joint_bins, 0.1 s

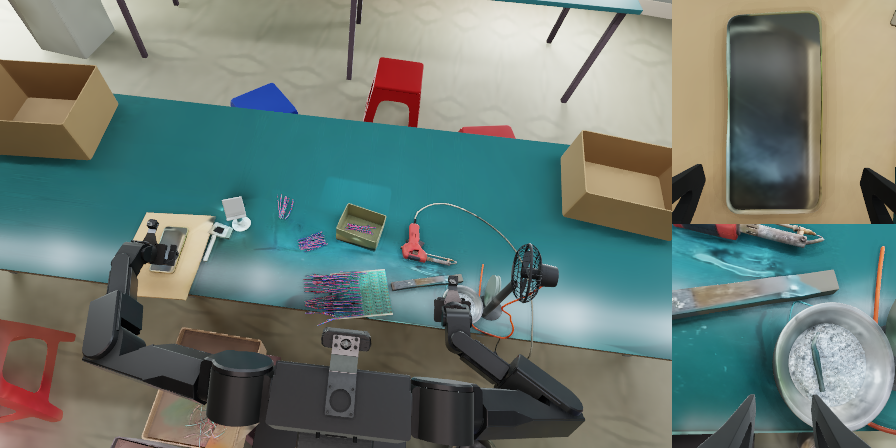R joints -14 59 46 -128 -38 -54 64, 350 -316 104, 57 -11 -82, 1 -99 14, 35. L joints 29 -68 -33 54 70 -22 -49, 431 632 78, 45 0 -90, -1 -100 0, 99. Camera -102 18 1269, 52 3 -86, 10 -99 2

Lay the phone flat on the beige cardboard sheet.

128 128 128 128 128 128 128 90 127 126 129 131 130 130 127 255
